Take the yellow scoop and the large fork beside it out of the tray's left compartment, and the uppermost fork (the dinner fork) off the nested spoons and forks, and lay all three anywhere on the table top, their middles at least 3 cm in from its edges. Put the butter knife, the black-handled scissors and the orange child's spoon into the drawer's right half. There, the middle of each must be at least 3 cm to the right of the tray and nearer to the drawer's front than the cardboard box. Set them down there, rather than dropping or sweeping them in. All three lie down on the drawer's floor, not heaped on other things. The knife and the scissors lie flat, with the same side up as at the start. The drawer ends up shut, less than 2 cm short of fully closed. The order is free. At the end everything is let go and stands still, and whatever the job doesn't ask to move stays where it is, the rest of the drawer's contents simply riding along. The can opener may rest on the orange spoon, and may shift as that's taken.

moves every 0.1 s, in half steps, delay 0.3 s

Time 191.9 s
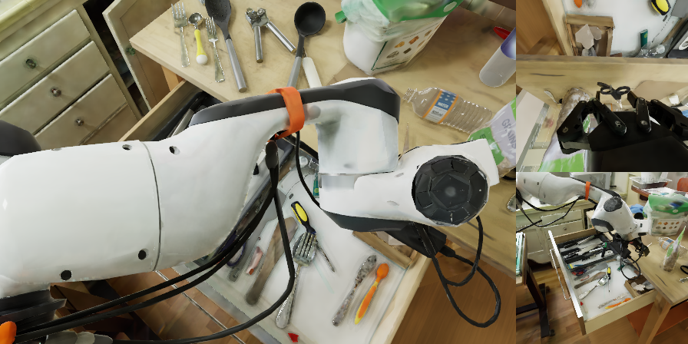C564 R574646325532581549417499555061e439572268

R505498503
R505498503
R505500503
R506500501
R506502501
R503502502
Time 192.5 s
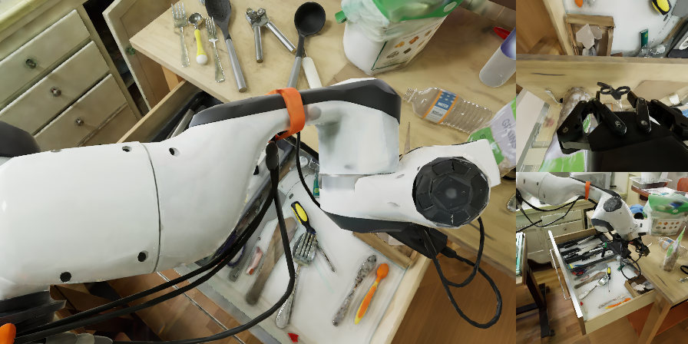C564 R574645325532581549417500555061e439572268

R503504502
R501504503
R501504503
hold
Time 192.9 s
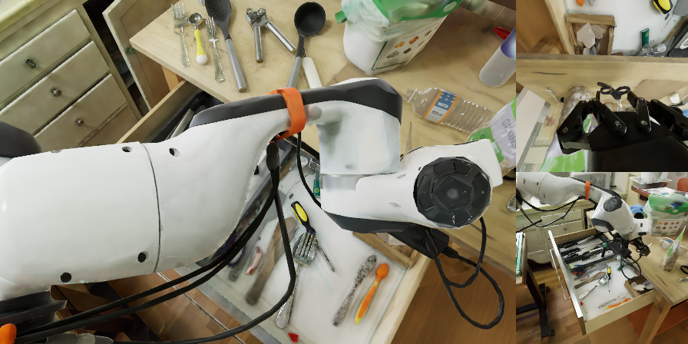C564 R575645325533581549417500555061e439572268

hold
hold
hold
hold
